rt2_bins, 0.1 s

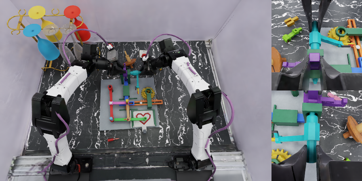R 462 -51 130, -2 87 -50, 100 4 5, 16. L 460 39 163, 3 -97 -25, -100 -4 2, 16. Camera 73 -3 839, 37 -2 -93, -2 -100 1

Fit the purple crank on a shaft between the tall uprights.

0 128 130 128 127 130 128 255 128 128 128 128 128 128 255
